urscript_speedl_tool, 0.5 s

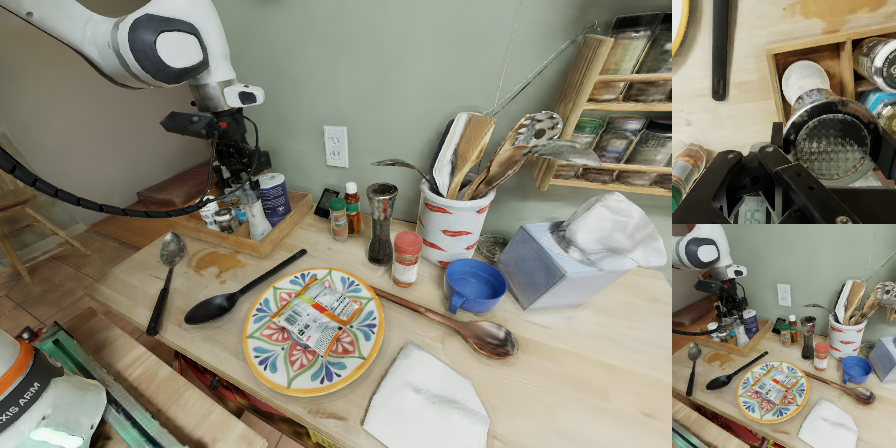R -237 265 554, 0 100 0, -81 0 58, 64. Camera 449, -5 59 81, 100 8 0

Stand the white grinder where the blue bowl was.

speedl(in_tool([0.006, -0.001, -0.088, 0.00, 0.00, 0.00]), a=5)
rq_move(186)
